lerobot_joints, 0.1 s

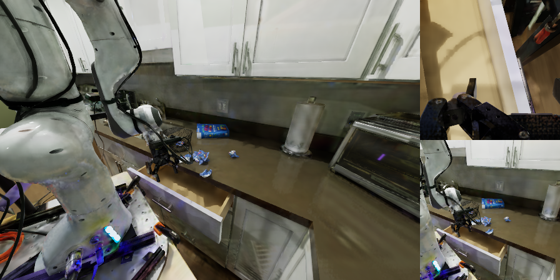R joints -10 1 39 -165 -42 138 -26, 248 53 9, -7 -53 -85, -99 -4 10, 88. Camera 50 -421 448, 63 63 -45, 71 -70 1
{"j1.pos": -10.3, "j2.pos": 1.1, "j3.pos": 39.0, "j4.pos": -164.6, "j5.pos": -41.6, "j6.pos": 138.4, "j7.pos": -26.3, "grip.pos": 100}

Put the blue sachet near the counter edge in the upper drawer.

{"j1.pos": -11.5, "j2.pos": -2.2, "j3.pos": 38.0, "j4.pos": -162.4, "j5.pos": -33.3, "j6.pos": 136.7, "j7.pos": -28.0, "grip.pos": 100}
